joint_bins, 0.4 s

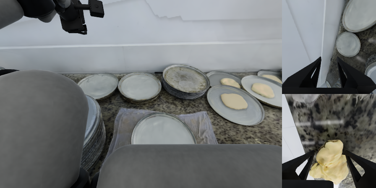R joints -31 102 -89 -100 -16 -7 -13, 127 -475 14, 1 1 -100, 100 1 1, 90. L joints -33 87 3 -140 6 48 -54, 559 297 491, 77 6 -64, -62 -15 -77, 46. Torso joints 682. Base. Camera 63 60 609, 70 0 -72, 0 -100 -1

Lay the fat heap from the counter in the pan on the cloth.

130 128 129 133 133 124 130 241 128 128 128 128 128 128 128 129 128 128 128 128
